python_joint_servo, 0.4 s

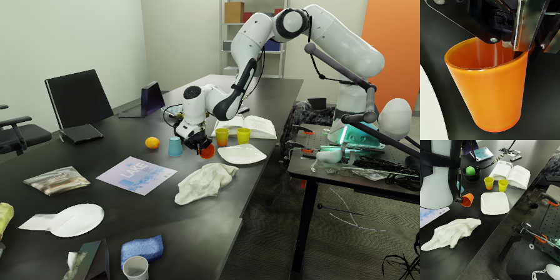R joints 16 53 13 -93 -49 130 -53, 606 225 77, 14 -40 -91, 92 40 -3, 7. Camera 98 1264 614, 37 -85 -38, -92 -39 -1
arm.servo_j([0.275, 0.923, 0.223, -1.630, -0.861, 2.273, -0.928])
arm.gripper.move(0.007)

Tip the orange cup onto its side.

arm.servo_j([0.478, 1.043, 0.095, -1.506, -0.990, 2.138, -0.772])
arm.gripper.move(0.000)
